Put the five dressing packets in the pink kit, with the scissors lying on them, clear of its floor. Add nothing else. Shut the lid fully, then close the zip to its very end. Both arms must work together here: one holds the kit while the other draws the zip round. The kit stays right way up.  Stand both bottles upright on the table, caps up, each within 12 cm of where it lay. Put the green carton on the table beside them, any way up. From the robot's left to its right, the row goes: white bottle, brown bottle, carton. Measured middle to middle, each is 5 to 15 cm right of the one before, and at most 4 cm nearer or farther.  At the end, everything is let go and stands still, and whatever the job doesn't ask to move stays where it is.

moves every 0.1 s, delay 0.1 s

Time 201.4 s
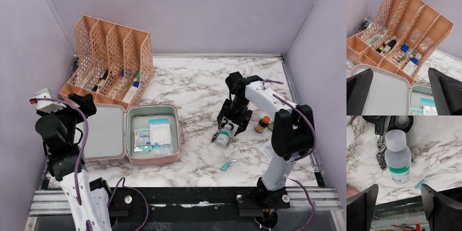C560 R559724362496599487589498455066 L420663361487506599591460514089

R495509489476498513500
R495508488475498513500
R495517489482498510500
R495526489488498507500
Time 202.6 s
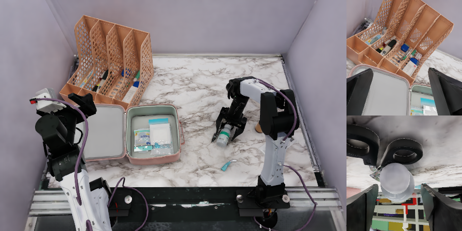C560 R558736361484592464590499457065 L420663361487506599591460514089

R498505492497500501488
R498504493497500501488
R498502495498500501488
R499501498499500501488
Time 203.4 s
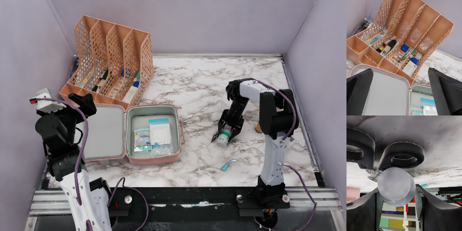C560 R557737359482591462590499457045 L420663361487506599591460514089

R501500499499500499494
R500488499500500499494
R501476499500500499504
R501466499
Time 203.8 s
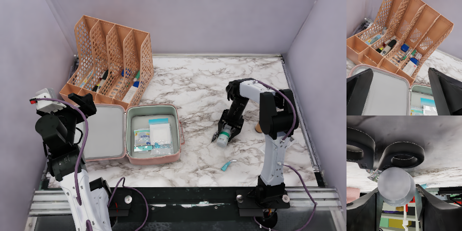C560 R557737359482590461590499457045 L420663361487506599591460514089

R501456499
R500459502
R500466502
R500474501
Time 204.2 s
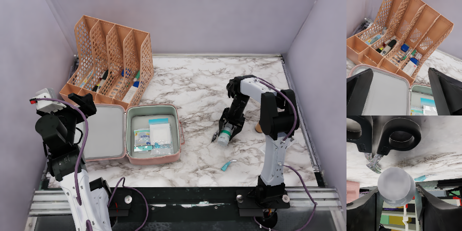C560 R557731359482590460590498457045 L420663361487506599591460514089

R500479501
R500481502
R500481503
R500483504
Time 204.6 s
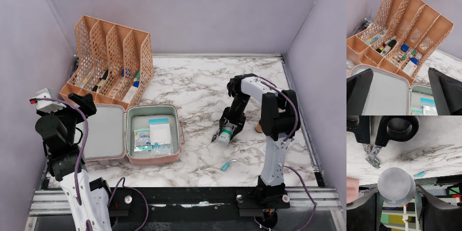C560 R558729358482590459590498457045 L420663361487506599591460514089

R500487503
R501494501
hold
R501504499
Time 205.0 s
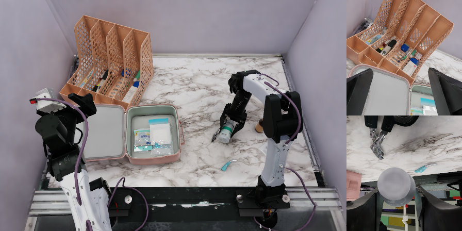C560 R557725359482591462590500457045 L420663361487506599591460514089

R500504500
R500504500
R500504500
R500504500
R500504500
R500504500
R500504500
R500503500
R500503500
R500503500
R500503500
R500503500
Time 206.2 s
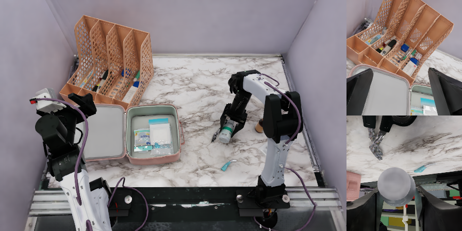C560 R558725359483591462590499457045 L420663361487506599591460514089

R500503499
R500502499
R503498500505499496500
R507493503511498493500
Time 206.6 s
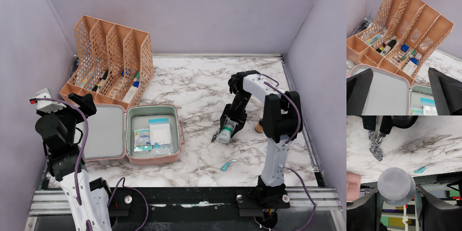C560 R558726359483591462590499457045 L420663361487506599591460514089

R511492504515497489500
R512487507520497488500
R512485510522497487500
R513487511522497486500
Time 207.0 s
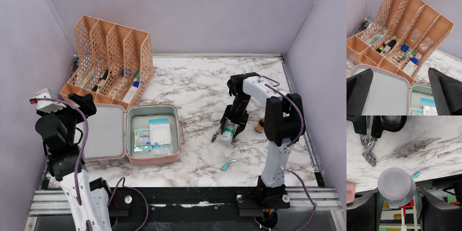C560 R561726358494596471591494459045 L420663361487506599591460514089

R514490511521497485500
R514492511521498485500
R515491512522498486500
R515490514523499486500
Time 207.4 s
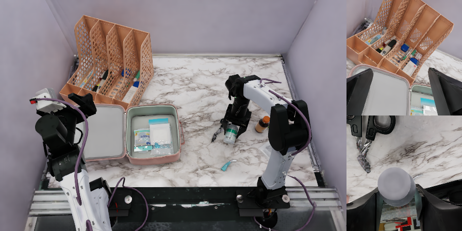C560 R564726358508599485591487461045 L420663361487506599591460514089

R515489516525500486500
R515489517525500486500
R515489517526501486500
R515488519526501487500
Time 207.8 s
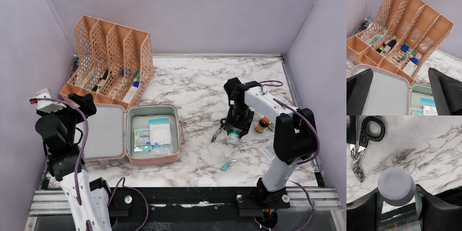C560 R568725358520598501590482459045 L420663361487506599591460514089

R515488520527502487500
R515487521528502487500
R515486521528503488500
R515485522529504488500
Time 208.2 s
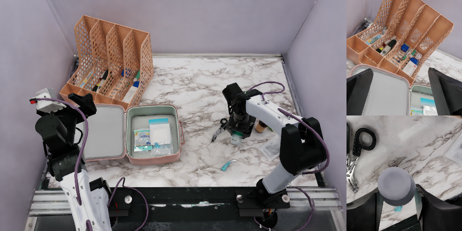C560 R571725358531594516587479456045 L420663361487506599591460514089

R515484523529504489500
R515483523530505489500
R515483523530505489500
R515482523531506490500
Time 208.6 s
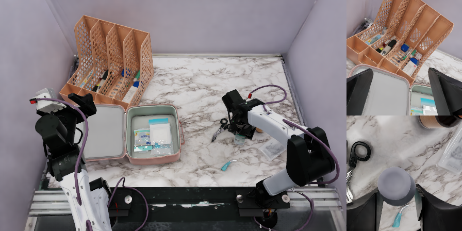C560 R575725359540586532585479451045 L420663361487506599591460514089

R514480524531507490500
R514479524531507491500
R514477524533508492500
R515477523534508492500
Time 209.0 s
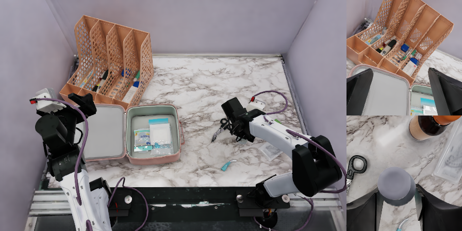C560 R578725360547577544582481446045 L420663361487506599591460514089

R516478523535509492500
R515479524535510491500
R514482523533509492500
R512483522530509493500
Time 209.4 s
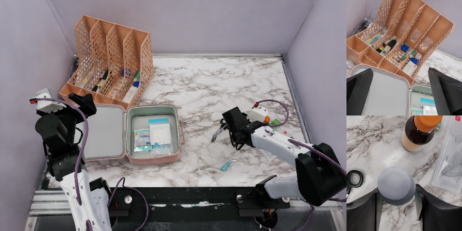C560 R583726361555561557578487438045 L420663361487506599591460514089

R509484521527508495500
R505483521524507497500
R503487519520505498500
R502491516515505498500
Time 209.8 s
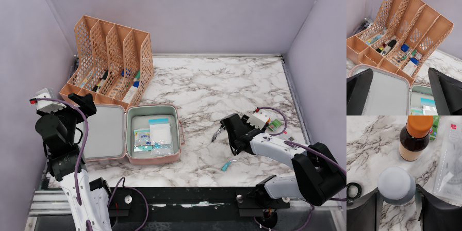C560 R585727362559551562575493434045 L420663361487506599591460514089

R502493514513504498500
R501492513511504498500
R501490511511503499500
R501493509509503499500
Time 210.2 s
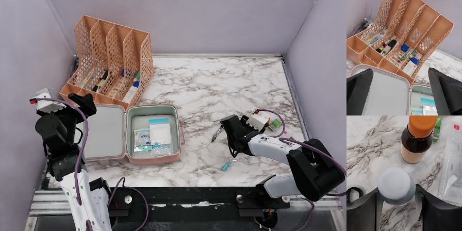C560 R585729364560548563574495433045 L420663361487506599591460514089

R501496508508503499500
R501497508508502499500
R501497506507502499500
R501497505505501499500
